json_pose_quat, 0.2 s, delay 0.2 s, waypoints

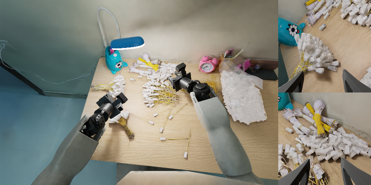R 595 -127 113, 75 43 -50, 52 -85 5, 46. L 446 177 133, 76 -24 -60, -60 -62 -50, 58. Base. Head 0 63. Camera 161 58 762, 45 0 -89, 0 -100 0
{"right": {"position": [0.595, -0.127, 0.113], "rotation": [0.112, -0.831, -0.246, -0.486], "gripper": 0.046}, "left": {"position": [0.446, 0.177, 0.133], "rotation": [0.083, -0.786, 0.426, -0.440], "gripper": 0.058}, "base": [0.000, 0.000, 0.000], "head": [0.000, 1.100]}

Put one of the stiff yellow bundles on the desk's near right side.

{"right": {"position": [0.665, -0.077, 0.083], "rotation": [0.142, -0.832, -0.343, -0.413], "gripper": 0.040}, "left": {"position": [0.451, 0.142, 0.123], "rotation": [0.118, -0.699, 0.615, -0.344], "gripper": 0.044}}
